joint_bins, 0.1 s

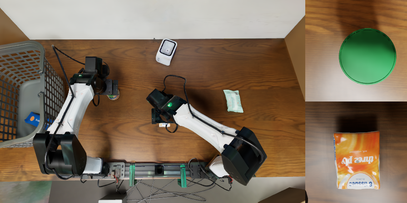R joints 44 94 64 -53 4 44, 232 -39 88, 15 3 -99, 2 -100 -3, 82. L joints -3 92 71 -49 -1 -2, 361 241 138, 34 1 -94, 0 -100 0, 92. Camera 19 18 871, 35 0 -94, -1 -100 0

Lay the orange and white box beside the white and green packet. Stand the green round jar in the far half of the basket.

128 128 126 131 128 128 214 128 129 128 129 128 128 242
